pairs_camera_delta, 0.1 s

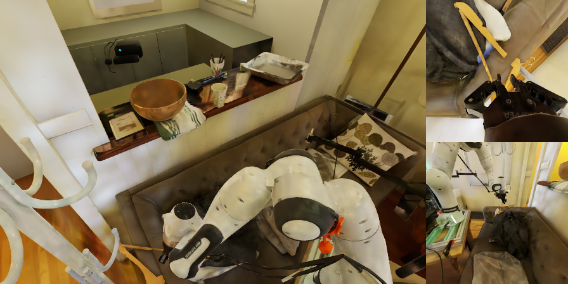R -193 475 911, -30 74 61, -36 50 -79, 34. Camera 1045, 0 -73 -69

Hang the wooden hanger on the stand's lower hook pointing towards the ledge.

position x=-35 y=+16 z=-7 rotation rx=+8.5 ry=-1.2 rz=+8.6 grip=-1
